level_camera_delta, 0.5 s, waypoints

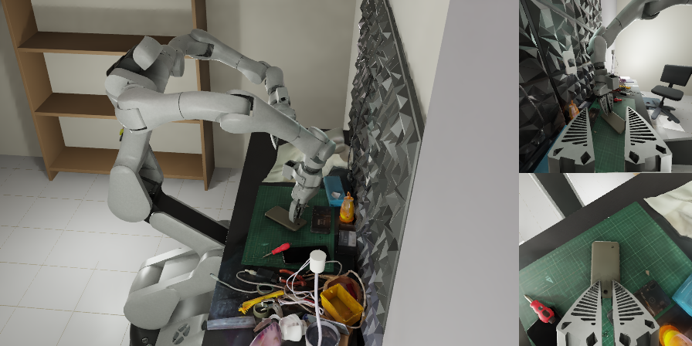R 127 1207 1493, -17 97 15, 65 0 76, 23. L 106 1026 1685, 14 35 -93, -99 0 -16, 85. Camera 1244, 0 56 83, 100 0 0

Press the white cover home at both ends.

R502508496500500501501 L500500500500500500501
